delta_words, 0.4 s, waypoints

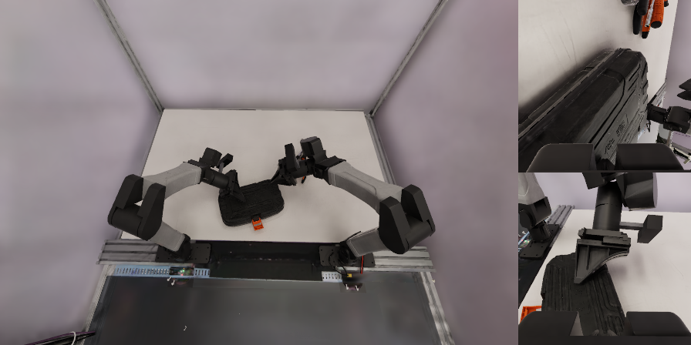R 53 718 368, -91 42 -3, -4 0 100, 10. L -66 768 312, 79 60 -8, 60 -80 -5, 1. Camera 843, 0 87 49, 100 0 0

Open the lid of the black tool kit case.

R left 11 down 46 near 5 tipaway 1 cw 1 tipleft 1 close 1 L left 2 up 26 away 7 tipaway 8 ccw 9 tipleft 6 open 15
